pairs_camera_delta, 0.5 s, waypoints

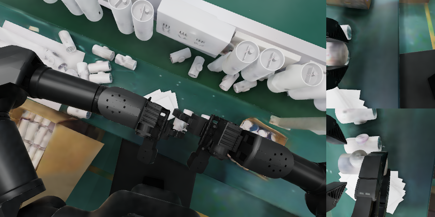R 88 27 647, -22 -20 95, -89 -36 -28, 73. L 50 97 662, 43 23 87, -83 -28 49, 43. Camera 764, 0 -8 -100

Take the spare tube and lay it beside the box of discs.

R: position x=-6 y=+0 z=+23 rotation rx=-0.2 ry=-0.1 rz=+0.0 grip=+1 | L: position x=+0 y=+0 z=+0 rotation rx=+0.1 ry=+0.0 rz=-0.1 grip=-7
